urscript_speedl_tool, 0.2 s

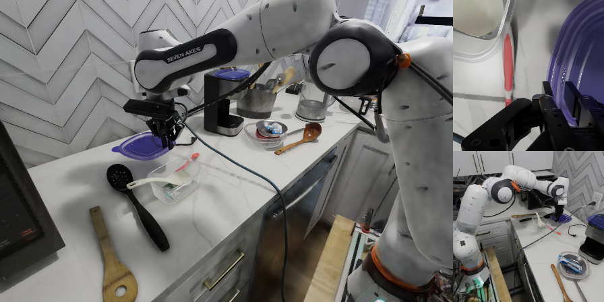R -180 401 664, 3 100 -1, -94 3 35, 20. Camera 478, 3 53 85, 100 -5 0

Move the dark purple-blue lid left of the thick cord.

speedl(in_tool([-0.001, 0.001, 0.079, -0.02, -0.02, 0.00]), a=5)
rq_move(254)
